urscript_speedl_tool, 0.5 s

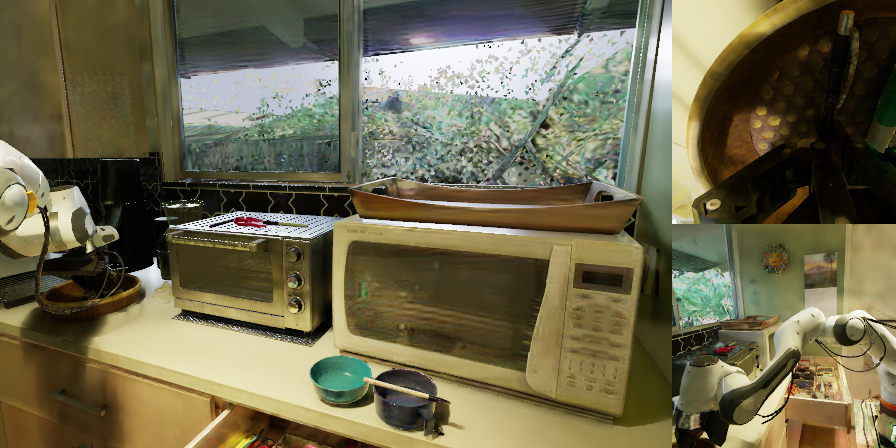R -685 408 1074, 2 95 31, -100 1 3, 9. Camera 442, 0 18 98, 100 1 0

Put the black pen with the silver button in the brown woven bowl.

speedl(in_tool([0.004, 0.000, 0.017, 0.00, 0.00, 0.00]), a=5)
rq_move(255)
